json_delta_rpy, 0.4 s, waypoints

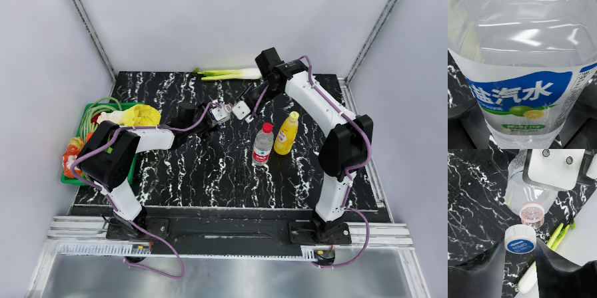R 376 -34 225, 4 67 -74, 49 63 60, 29. L 400 82 103, 68 -56 -48, -74 -49 -47, 56. Camera -198 8 884, 52 1 -85, 2 -100 0

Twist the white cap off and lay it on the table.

{"right": {"position": {"x": -87.9, "y": -1.0, "z": -30.8}, "rotation": {"roll": -15.6, "pitch": 6.0, "yaw": -25.3}, "grip": 0.00}, "left": {"position": {"x": 52.7, "y": 50.4, "z": 11.3}, "rotation": {"roll": -20.4, "pitch": -3.3, "yaw": 19.7}, "grip": 0.18}}
